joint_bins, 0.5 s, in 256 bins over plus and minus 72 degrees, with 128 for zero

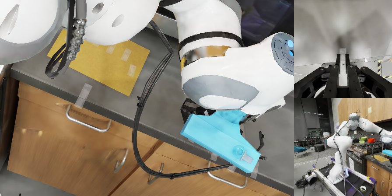R joints 22 49 -76 -131 66 124 -63, 298 -408 175, 1 1 -100, -56 -83 -1, 13. Camera 3 2 1008, 39 -33 -86, -13 -95 30

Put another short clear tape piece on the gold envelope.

146 128 123 125 127 127 139 0
